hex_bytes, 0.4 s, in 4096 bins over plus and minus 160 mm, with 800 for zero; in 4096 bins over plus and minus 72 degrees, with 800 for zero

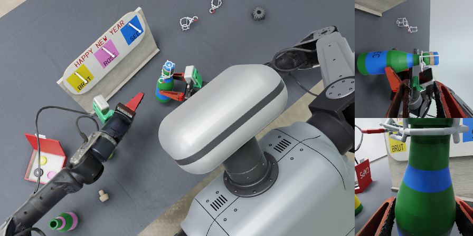R -33 960 339, -98 2 19, 19 26 95, 52. L -103 861 263, 46 32 83, 27 -94 21, 23. Camera 1064, 0 97 24, 100 0 0

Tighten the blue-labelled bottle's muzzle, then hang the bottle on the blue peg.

7EA8B786E800800800E0B82783A9787AD7F0748BE4
